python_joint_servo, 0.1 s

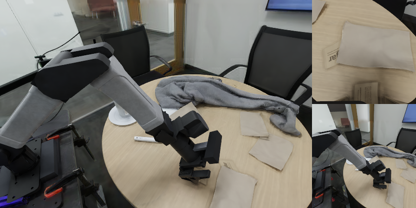R joints -23 143 83 6 19 24, 456 -237 13, 38 -52 -77, -81 -59 0, 66. Camera 239 -413 535, 35 70 -62, 86 -50 -8
arm.servo_j([-0.406, 2.498, 1.443, 0.105, 0.333, 0.424])
arm.gripper.move(0.066)

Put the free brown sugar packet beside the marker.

arm.servo_j([-0.404, 2.503, 1.439, 0.105, 0.336, 0.431])
arm.gripper.move(0.060)
